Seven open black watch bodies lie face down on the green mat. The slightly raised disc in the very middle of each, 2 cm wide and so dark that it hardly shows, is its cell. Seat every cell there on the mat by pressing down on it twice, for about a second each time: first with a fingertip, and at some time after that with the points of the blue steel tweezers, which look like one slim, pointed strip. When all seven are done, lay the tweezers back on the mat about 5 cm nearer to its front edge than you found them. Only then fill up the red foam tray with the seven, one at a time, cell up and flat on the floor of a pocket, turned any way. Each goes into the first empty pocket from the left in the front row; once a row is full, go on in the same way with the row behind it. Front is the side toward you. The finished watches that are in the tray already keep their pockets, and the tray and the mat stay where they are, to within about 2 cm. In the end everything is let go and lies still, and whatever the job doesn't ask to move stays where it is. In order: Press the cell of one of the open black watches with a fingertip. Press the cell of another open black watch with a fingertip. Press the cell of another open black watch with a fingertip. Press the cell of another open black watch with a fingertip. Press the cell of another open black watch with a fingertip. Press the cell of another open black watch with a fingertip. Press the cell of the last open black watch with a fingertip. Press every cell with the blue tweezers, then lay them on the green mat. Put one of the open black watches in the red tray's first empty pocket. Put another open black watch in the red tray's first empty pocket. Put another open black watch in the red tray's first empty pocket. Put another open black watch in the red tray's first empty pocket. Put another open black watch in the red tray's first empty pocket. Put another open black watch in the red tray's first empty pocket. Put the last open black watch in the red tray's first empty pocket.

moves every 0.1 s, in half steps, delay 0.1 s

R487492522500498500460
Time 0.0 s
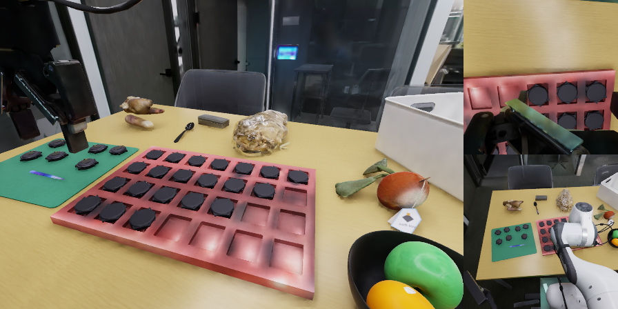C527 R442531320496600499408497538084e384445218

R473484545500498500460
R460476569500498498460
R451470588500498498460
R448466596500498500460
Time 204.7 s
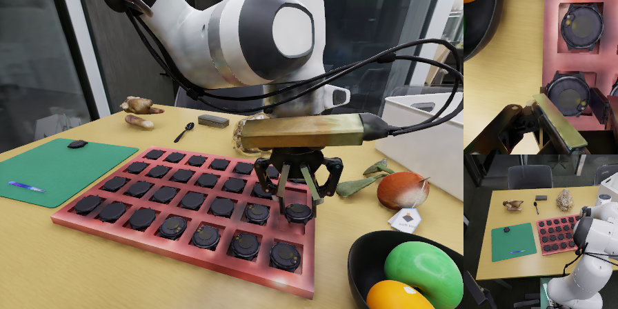C527 R528569329511598484406515531046e437442283

R493496503
R494496499
R495496495
R495498495
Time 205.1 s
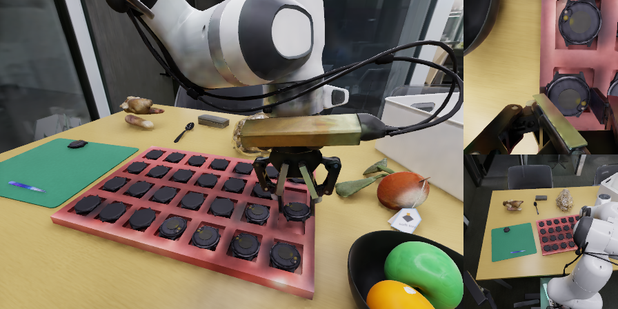C527 R528569330510598485406515531046e437442283

R495498495
R494498497
R494496497
R496496497
R496496497
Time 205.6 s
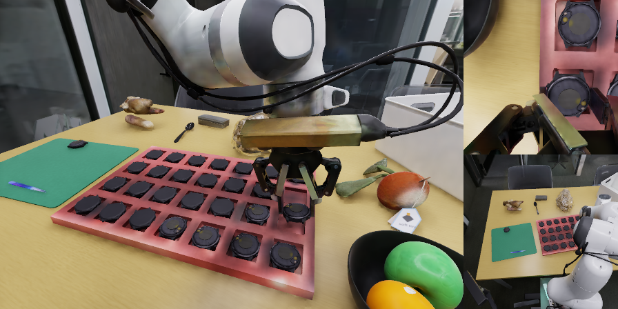C527 R528569329510598484406514531046e437442283

R498496500
R498496500
hold
hold
hold
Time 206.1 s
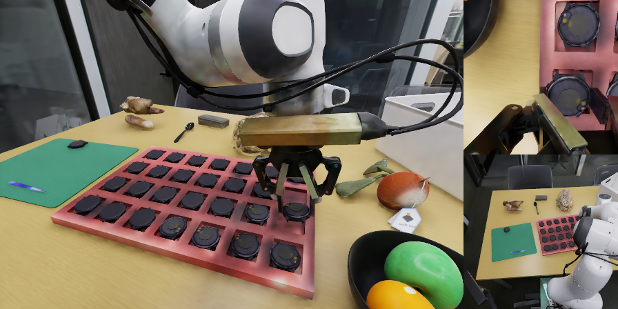C527 R528568329510598484406514532046e437442283

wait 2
R496512499
R496524501
R496530501
R500534502
R505532505
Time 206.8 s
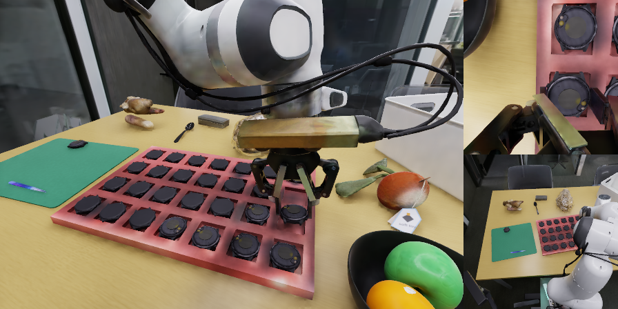C527 R526570329509598484406514531046e437442283

R509530507
R511526508505500497490
R513520510505500495490
R510518514505500495490
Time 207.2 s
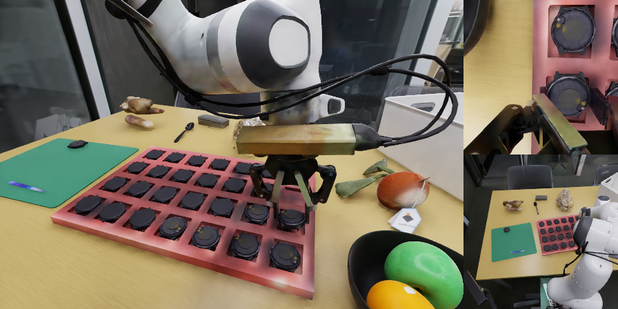C527 R525572328508598483406513531046e437443284

R508516517505500495490
R503516521505500497490
R501516524
R503516521
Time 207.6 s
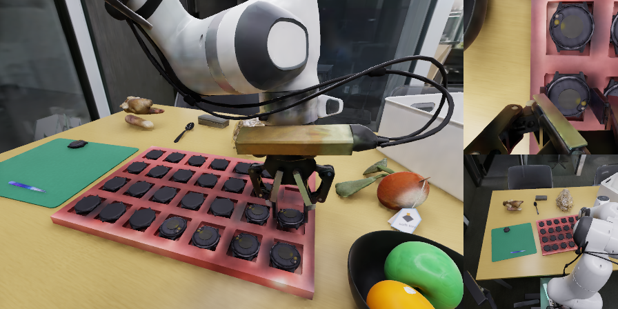C527 R525572330508598484406513531046e437443284

R504518515512502502490
R506520511519502507490
R512522502525502510490
R519522493525500510490
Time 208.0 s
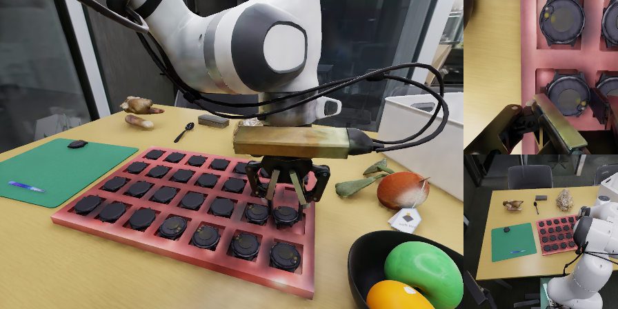C527 R523573332504599489406508532046e438443284

R522522491521500507490
R519518495514500502490
R516518502508500497490
R513516508505500495490
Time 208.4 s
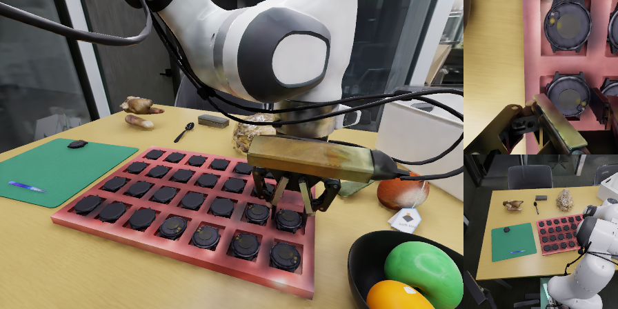C527 R524573329498600498406499533046e439443282

R511516510503500494490
R511516506
R512514502
R510512499
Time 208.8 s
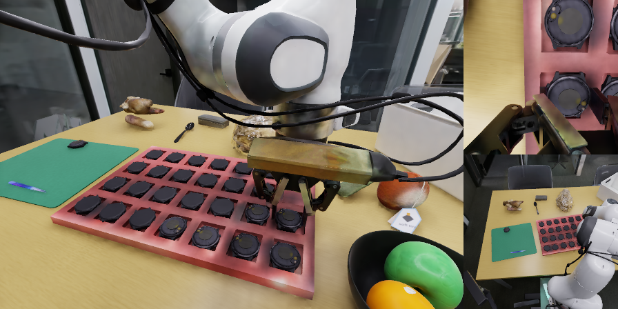C527 R525574330499600499405499532046e440443282

R510512499
R510502499
R510490499
R510486499
R512482500
R510484499
R508484499
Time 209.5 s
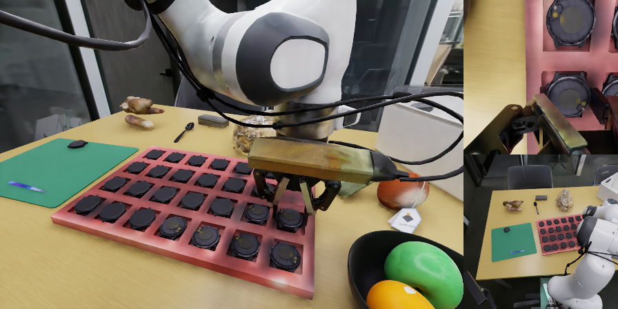C527 R525574331500600499405500532046e440443282

R508484499
R506484499
R506486499
R504486499
R502490498
R501496496
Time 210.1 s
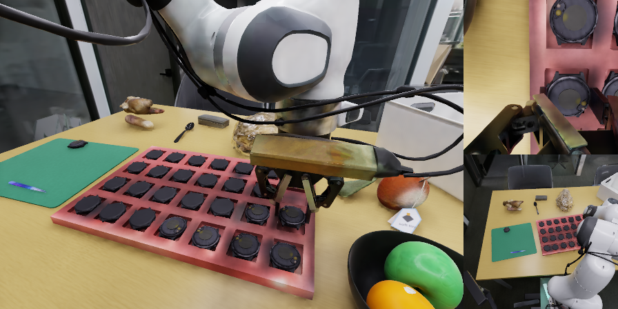C527 R526572331501600500405501533046e439443281

R499498496
R497502495
R497502495
R497502495
R497502495
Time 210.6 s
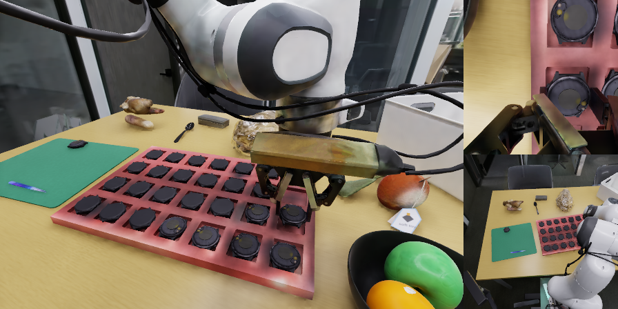C527 R526572331501600500405501533046e439442281

hold
hold
hold
hold
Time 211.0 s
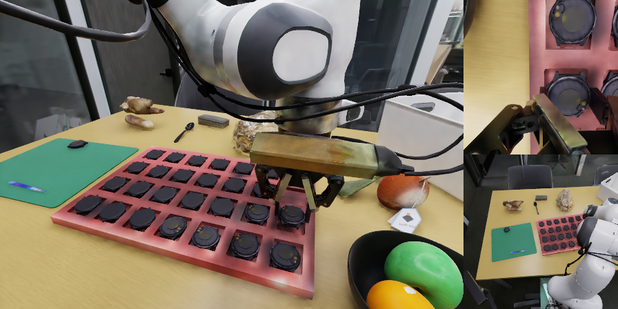C527 R526572330500600500405500533046e439442281

hold
R504502501
R504504501
R504506501
R504508501
R504512501
R504514501
R504518501
R504520501
R506522501
R506522503
R508518503
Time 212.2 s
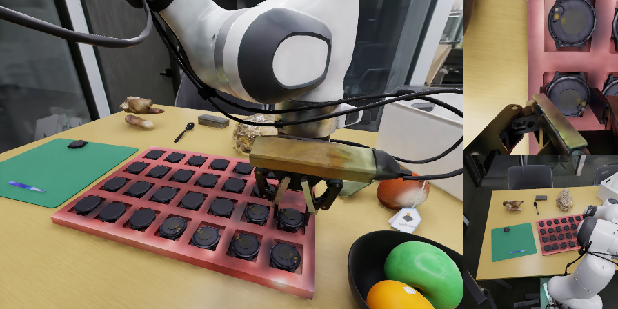C527 R525573330499600499405500533046e440443281

R510514503
R509512505
R509512505
R509512505
R509512505
R509512505
R509512505
R508502503
R508492503
R510492503
R513490506
R511492506
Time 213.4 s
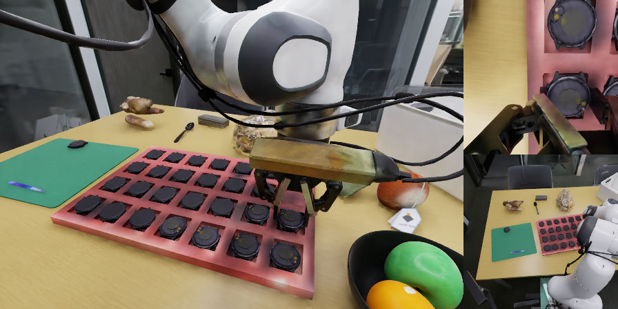C527 R526574330499600499405500533046e440443282

R510494503
R508496503
R506496501
R506496501
R506498501
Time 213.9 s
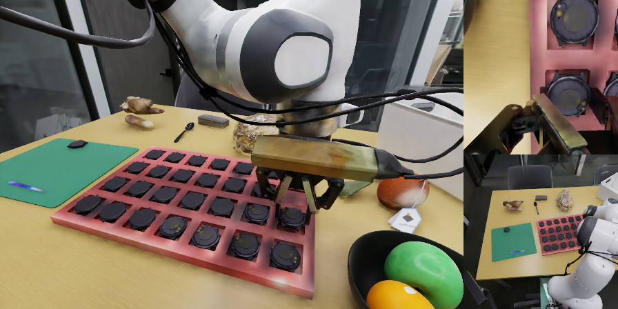C527 R526573331500600499405500533046e440443282

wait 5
R498502502
R496504501
R496508501
R496510501
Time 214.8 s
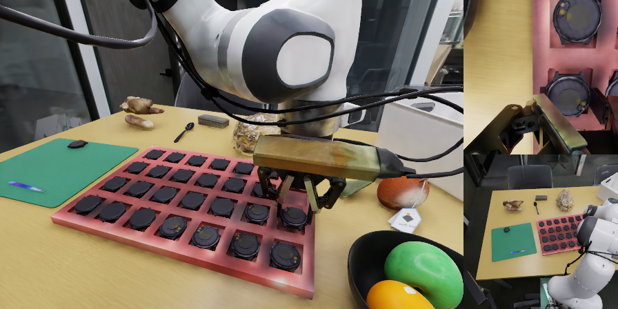C527 R527573331500600499406501533046e440443282

R496512501
R496512501
R496512501
R496516501
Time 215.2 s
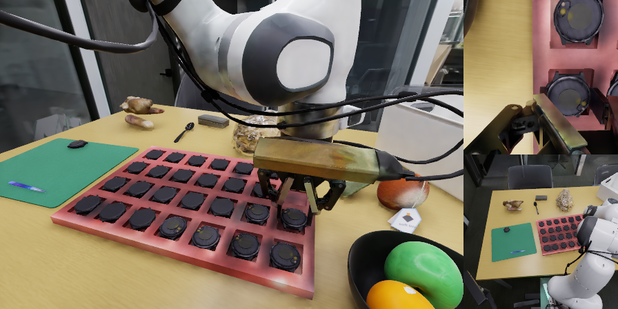C527 R527574331500600499406501533046e441443282

R496516501
R496516501
R496516501
R496516501
R496516501
R496516501
R496516501
R496516501
R496506497499500496490
R499498496497500492490
R497500495496500487490
R490502497496500485490
R480502499497500490490
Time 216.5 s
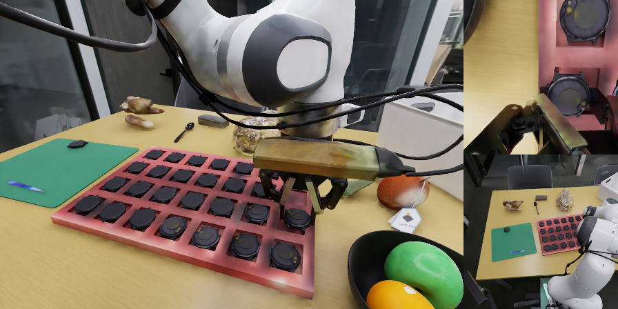C527 R529574330505600498406505533046e440443282

R474502500499500494490
R472502500
R469502502502498500490
R469502502
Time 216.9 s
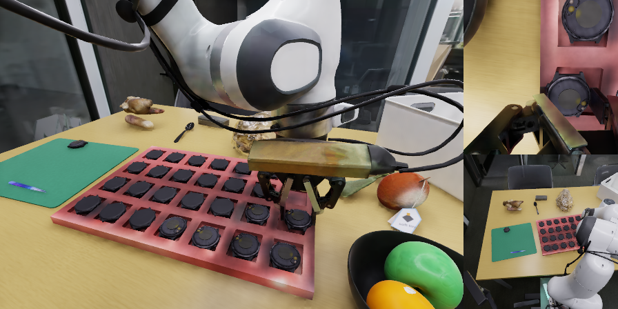C527 R529574330509600496406509533046e440443282

R469502502
R469502502
R469502502
R472502500
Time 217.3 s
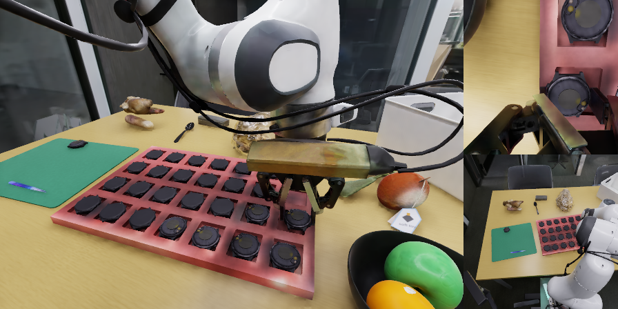C527 R529574331509600497406510533046e439443282

R476502499
R486500498
R492500497
hold
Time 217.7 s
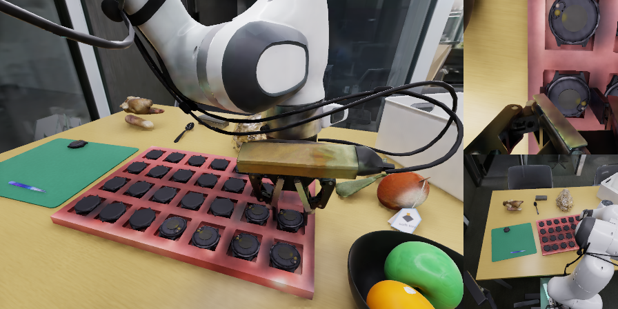C527 R526574331509600497406509532046e438442282

hold
hold
hold
hold
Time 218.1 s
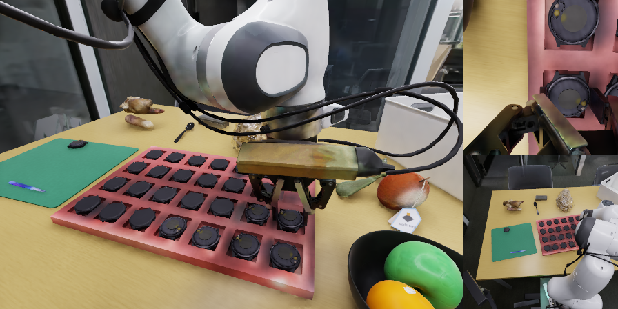C527 R526574331509600497406509532046e438442282

hold
hold
R500502500501500506490
R500504500503500510490
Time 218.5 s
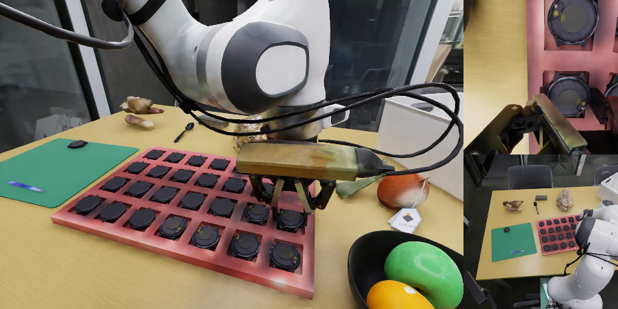C527 R526574331508600498406509533046e438442282

R502506498502500512490
R504508499502498514490
R506508499500498514490
R508510501500498512490
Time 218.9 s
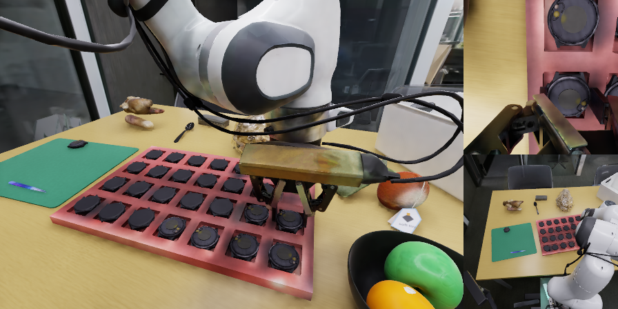C527 R525574330505600500406504533046e438442281

R510510501499498510490
R510510503499498506490
R510508503
R510508503
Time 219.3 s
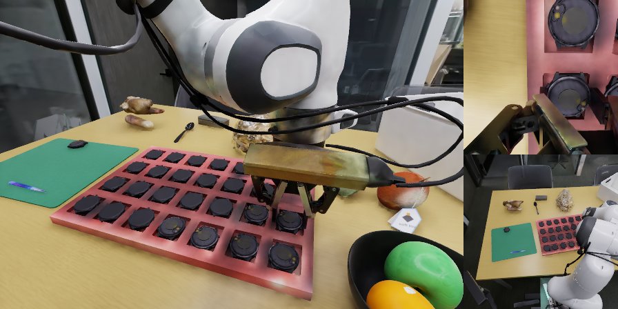C527 R525575330502600501406502533046e439442282

R510508503
R510508503
R510508503
R510506503
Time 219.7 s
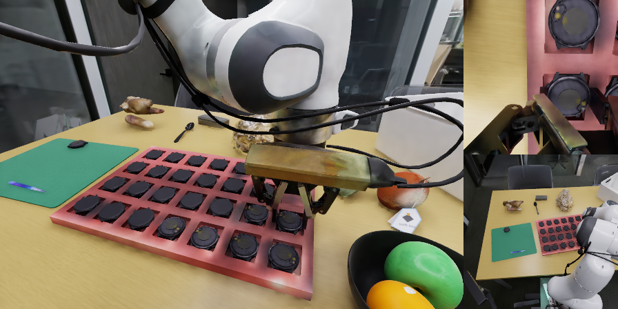C527 R525575330501600500405501532046e439443281

R510506503
R510506503
R510506503
R510506503
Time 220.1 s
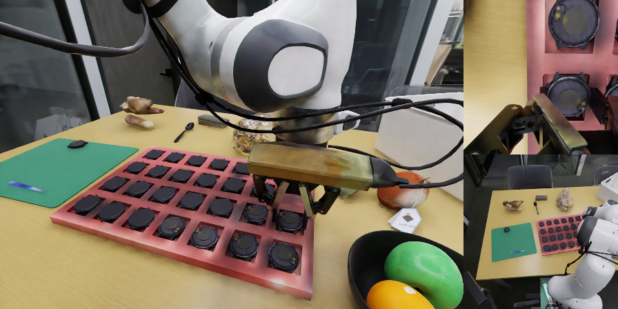C527 R525575330500600500405500532046e440443281

R510500503
R510494503
R510494503500500498514
R510494503500500498507
R510494503500500498507
R514492504
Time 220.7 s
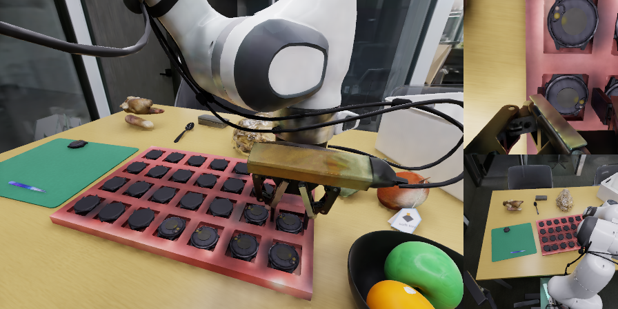C527 R525575330499600500405499532052e440443282

R514464504
R514438504
R489440519501510496507
R461450531501520496507
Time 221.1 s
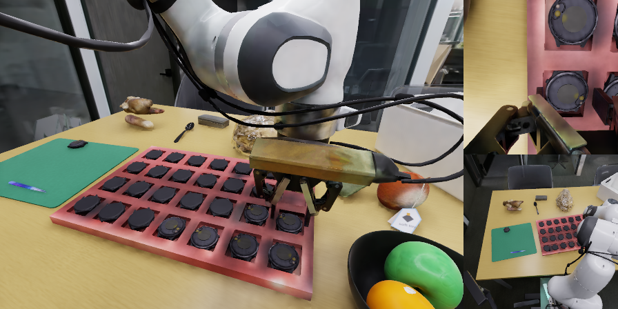C527 R525573331498600500405499532054e439443281

R433466543501526496505
R416480548499526496500
R406486547499526496500
R429486530499520494500
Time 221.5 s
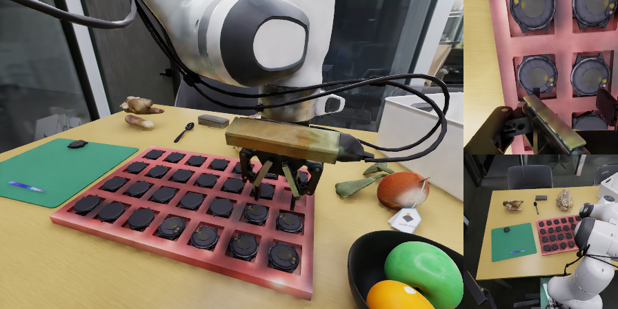C527 R517570338497600500409497541060e436441281

R433484527499520492500
R435482527499520490500
R429484532499522490500
R444484526499518490500
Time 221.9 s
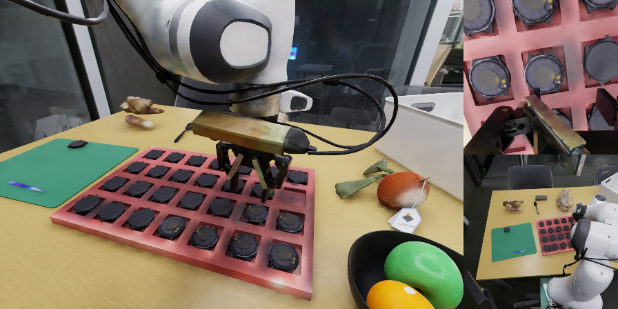C527 R506570344495600499413496550059e432440282

R441484528502518488500
R439486530502518488500
R432486537502520488500
R445486528502516486500
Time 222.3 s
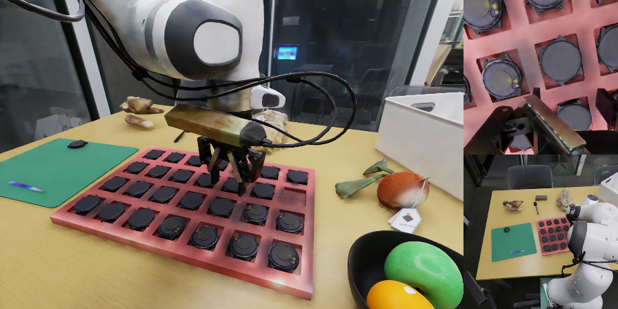C527 R496570350495600499418496557059e429438282

R445486532502518486500
R443486532502520486500
R434486539502522488500
R449486531502516488500
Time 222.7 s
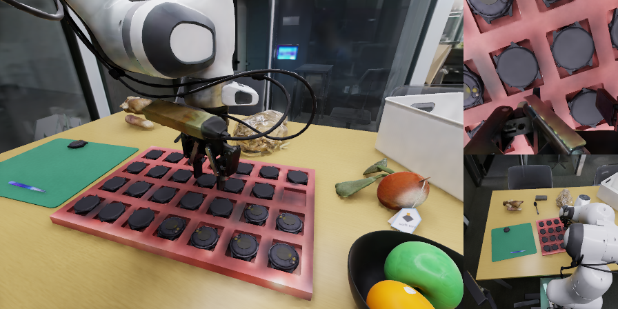C527 R485570356495600498423497563059e426438282

R447486533502518486500
R444488534504520486500
R436488539504522486500
R449488531504516488500
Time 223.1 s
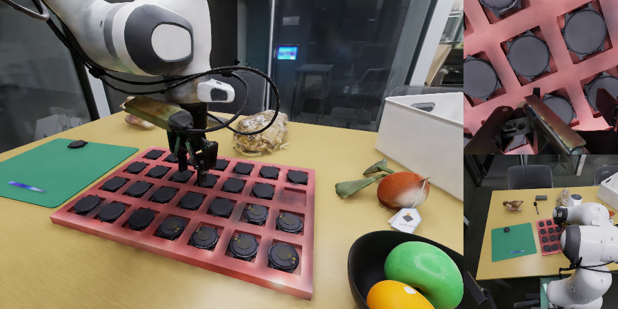C527 R475570363495600498428498570059e423437283

R447488533504516488500
R444486534504518488500
R435488541504522488500
R451488531504518488500
